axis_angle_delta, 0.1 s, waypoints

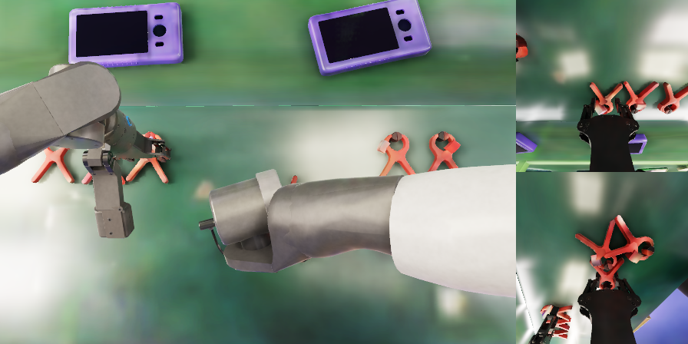R 331 13 15, -2 0 -100, -96 -28 2, 32. L 442 191 21, 1 -1 -100, 2 100 -1, 47. Camera 301 -3 696, 17 1 -99, 0 -100 -1

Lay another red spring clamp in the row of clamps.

right position: 0.2 -0.1 2.0; rotation: -0.04 -0.73 0.68 0.9; gripper: 1.8
left position: 0.0 0.0 -0.1; rotation: -0.89 0.39 0.23 0.2; gripper: 4.8
